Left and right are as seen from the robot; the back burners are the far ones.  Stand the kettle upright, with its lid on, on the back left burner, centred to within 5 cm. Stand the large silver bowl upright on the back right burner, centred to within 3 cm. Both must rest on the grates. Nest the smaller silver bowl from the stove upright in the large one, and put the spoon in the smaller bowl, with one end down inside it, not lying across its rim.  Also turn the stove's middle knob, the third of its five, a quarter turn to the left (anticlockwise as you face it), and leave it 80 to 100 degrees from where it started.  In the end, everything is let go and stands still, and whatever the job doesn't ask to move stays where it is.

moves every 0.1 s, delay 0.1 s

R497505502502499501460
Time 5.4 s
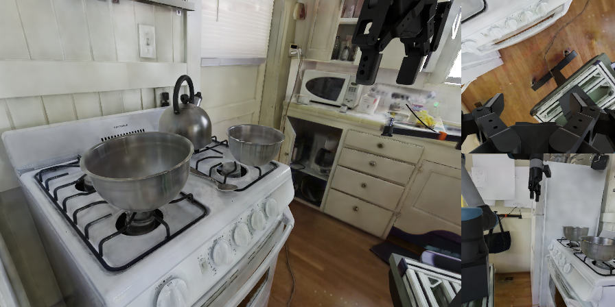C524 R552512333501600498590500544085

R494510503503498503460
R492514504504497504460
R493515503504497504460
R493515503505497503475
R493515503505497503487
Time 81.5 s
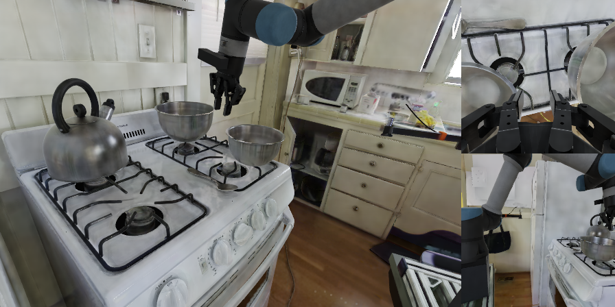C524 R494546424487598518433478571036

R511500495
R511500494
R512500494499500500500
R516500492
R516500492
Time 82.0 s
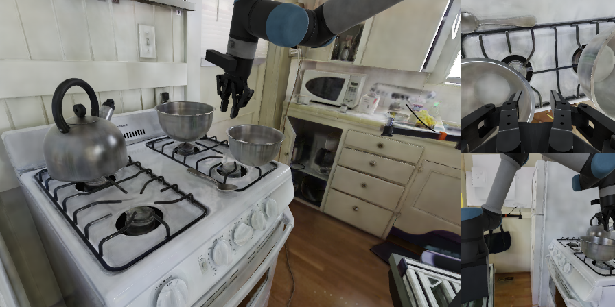C524 R499546421488598517433479571036

R516500491500499501500
R515500492
R515500492
R511500494
R512500494
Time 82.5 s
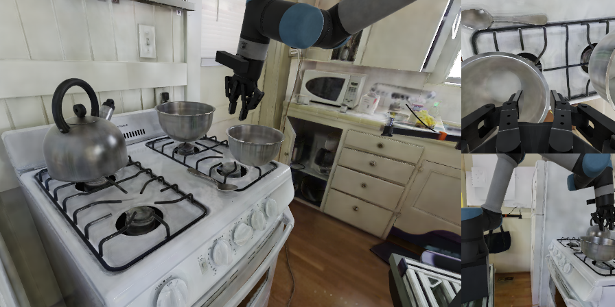C524 R506547417487598517432479570036

R513500494
R516500492500499500500
R515500492
R515500491
R515501491
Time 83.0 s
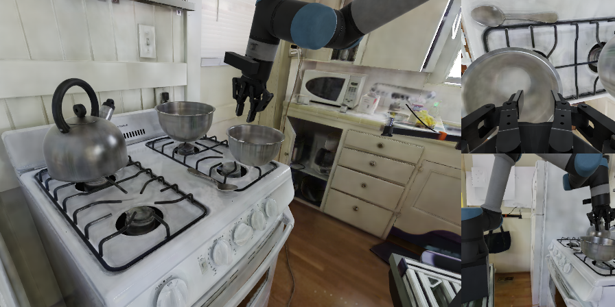C524 R511547413487598517432479570036

R515500491499499500500
R511500495
R511500495
R513501493
R516501491
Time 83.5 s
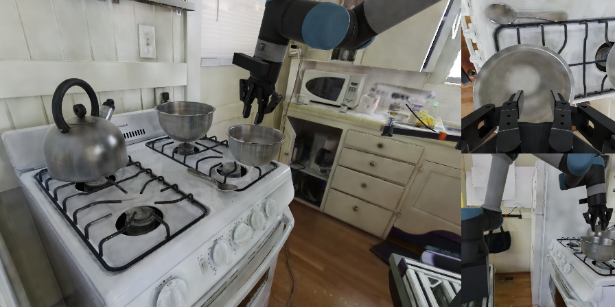C524 R516547410487598516431479569036

R516501491
R515501492
R515501491500499501500
R515501491
R511500494
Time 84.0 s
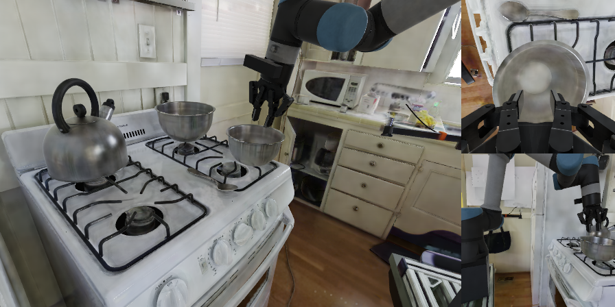C524 R523548406486598516430479569036

R511500494
R511500494
R514501492
R512501494
R511501494
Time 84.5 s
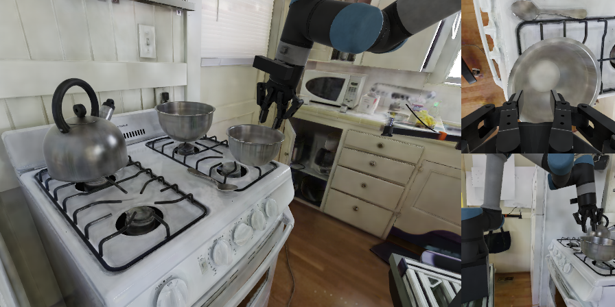C524 R528548403486598516430479568036

R510501495499499500500
R509500495
R509501496
R508501495
R508501496
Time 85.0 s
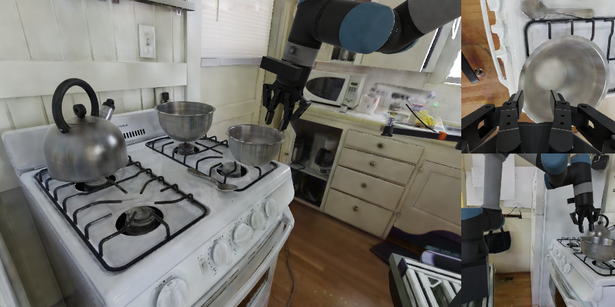C524 R531548401486598515430480568036

R505500497
R505500498
R505501498
R506501497
R505501497
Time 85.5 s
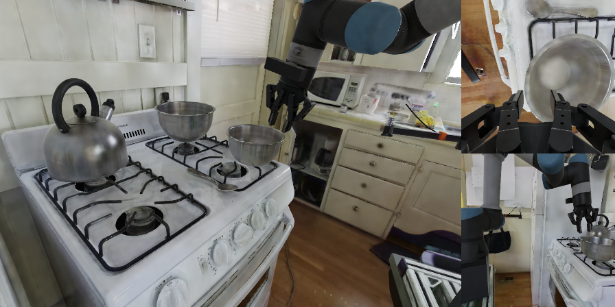C524 R533549399486598515430480568036

R504500498
R504500498
R504500498
R504501498
R504501499
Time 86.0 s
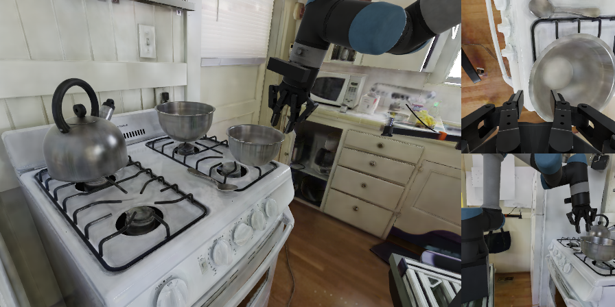C524 R535549398486598515429480568036

R504501499
R504500498
R504500498
R504500498
R504501499
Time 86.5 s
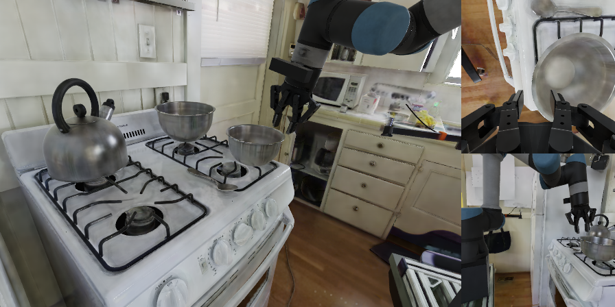C524 R536549398486598515430480568036

R503501499
R503501499
R503500498
R503500499
R502500500
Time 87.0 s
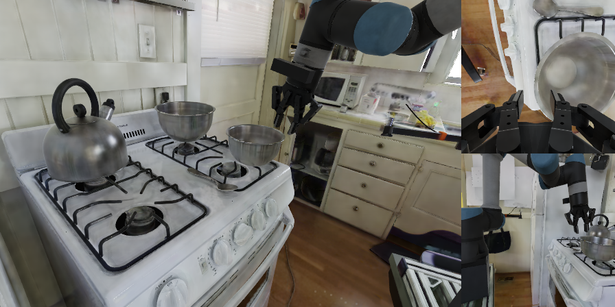C524 R537549397486598515430480568036

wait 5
R499506500500499501500
R498511501
R497515501499500501500
R497514501
R498513501
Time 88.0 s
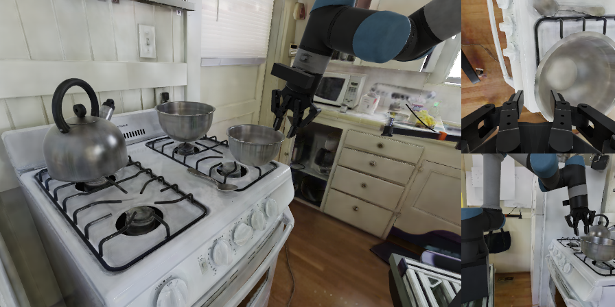C524 R536552398484598514430479568036

R498512501
R498512500
R498512500
R498511500
R498510500499499500500
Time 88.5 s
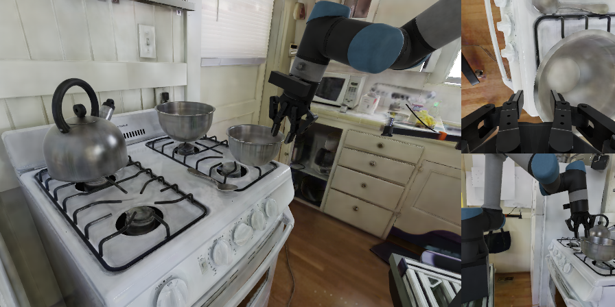C524 R536556398484598514430479568036

R499507499
R499507499
R499507500
R499508500
R499507500
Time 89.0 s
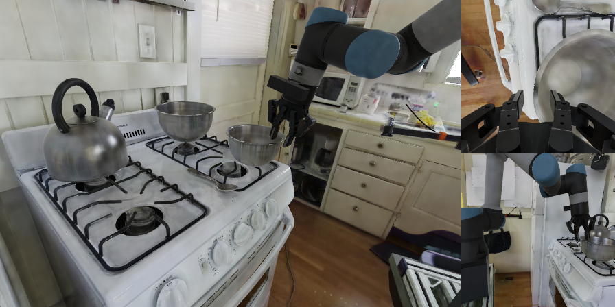C524 R535558399484598514429479567036

R499507499
R499507499
R499506499
R499505499
R499505499
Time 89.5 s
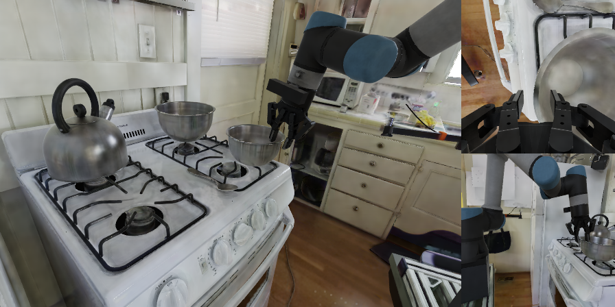C524 R535560399484598514429479567036

R499506499
R499506499
R498506499
R498505499
R499506499
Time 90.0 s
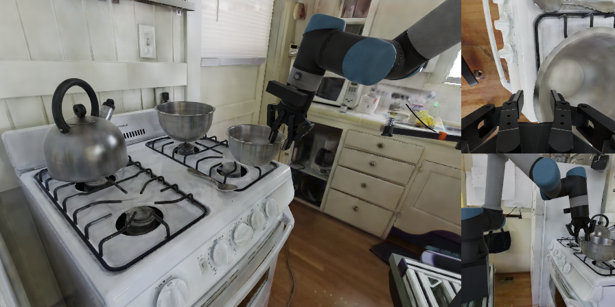C524 R535561399484598514429479567036

R499505500
R499506500
R499505500
R499504499
R499503499
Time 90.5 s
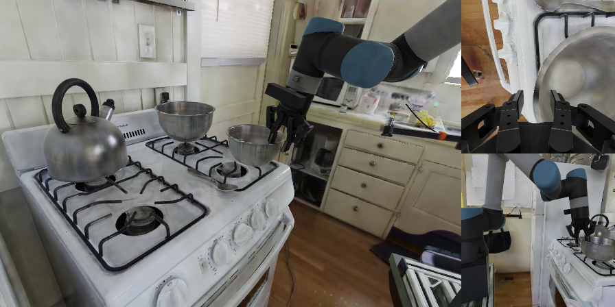C524 R535563399484598514429479567036

R499503499
R500502500
hold
hold
hold
R499500500500500499464
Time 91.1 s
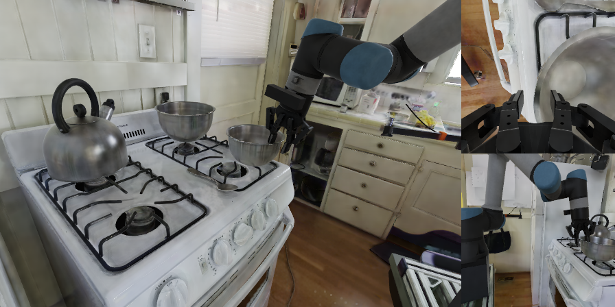C524 R534563399484598513429479568036

R499500500500500499464
R500500500500500500467
R500500500499500500482
R500500500499500500492
R500499500500500500493
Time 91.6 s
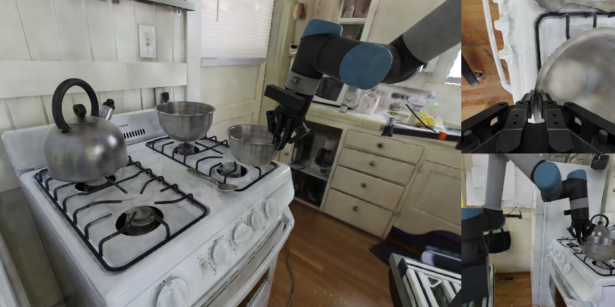C524 R534564399485598513429480568007

R501500500500501500493
hold
hold
hold
hold
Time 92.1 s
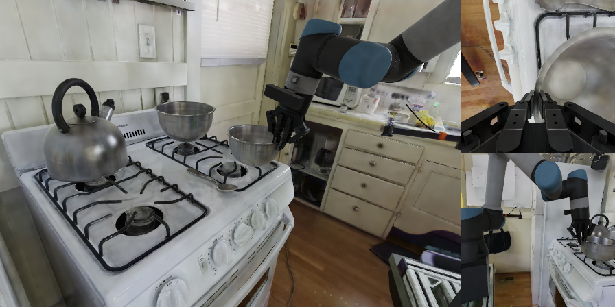C524 R534564399485598513430480568007

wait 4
R499494500
R498488501
R497483501
R497482501
R497485501
R494486502
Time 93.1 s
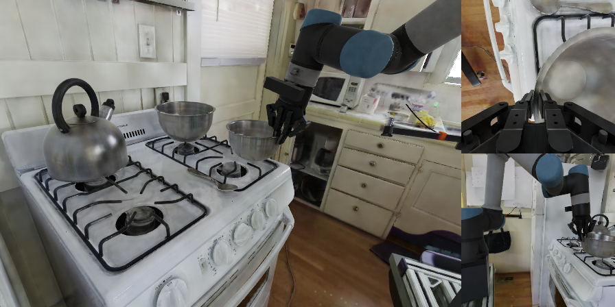C524 R534559399485598512430481569007

R491486504
R489484504
R489484505
R489485504
R489485505
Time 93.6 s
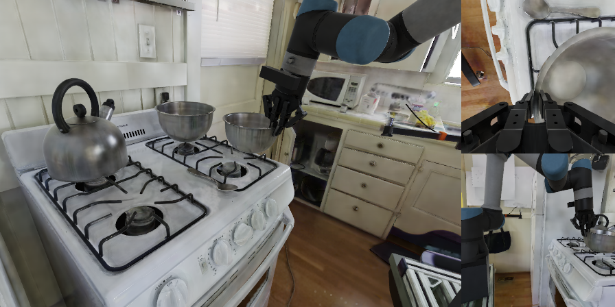C524 R530552401485598512430481569007

R489486504
R492490503
R492491502
R491491503
R487489505
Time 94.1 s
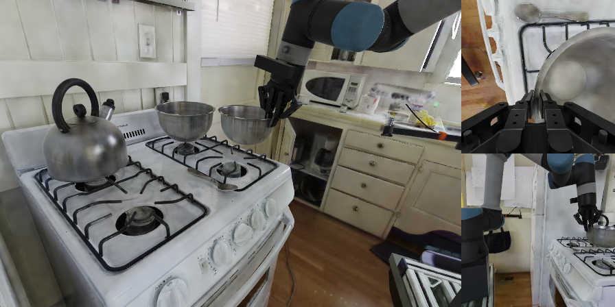C524 R527548403485598513430480568007

R487489505
R487489505
R488489504
R488490505
R488490504
